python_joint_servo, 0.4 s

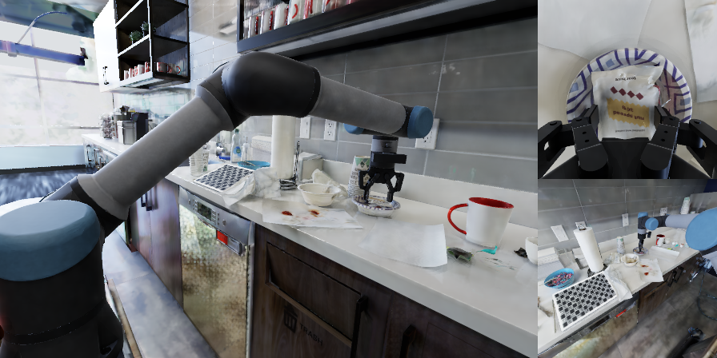R joints -191 -39 47 -99 -90 128, 831 -24 50, 1 0 -100, -65 76 0, 60. Camera 18 -437 287, 62 75 -22, 77 -63 4
arm.servo_j([-3.332, -0.674, 0.822, -1.723, -1.573, 2.238])
arm.gripper.move(0.060)

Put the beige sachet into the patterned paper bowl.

arm.servo_j([-3.332, -0.667, 0.822, -1.723, -1.570, 2.238])
arm.gripper.move(0.074)
